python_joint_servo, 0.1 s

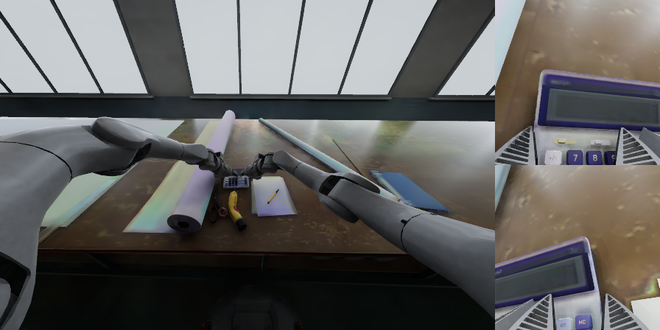R joints 4 -8 -54 -45 91 -32 -26, 763 43 31, 58 35 -74, 0 -90 -43, 49. L joints -40 26 133 -63 -146 10 14, 761 144 29, 58 -19 -79, 2 -97 25, 83. Base. Camera 52 27 639, 81 0 -59, 0 -100 0
right.servo_j([0.067, -0.140, -0.949, -0.782, 1.585, -0.559, -0.450])
right.gripper.move(0.049)
left.servo_j([-0.694, 0.454, 2.314, -1.095, -2.541, 0.174, 0.246])
left.gripper.move(0.083)
base.move(0.000, 0.000, 0.000)

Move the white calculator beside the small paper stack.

right.servo_j([0.060, -0.166, -0.944, -0.825, 1.597, -0.573, -0.458])
right.gripper.move(0.048)
left.servo_j([-0.710, 0.470, 2.317, -1.116, -2.539, 0.175, 0.238])
left.gripper.move(0.082)
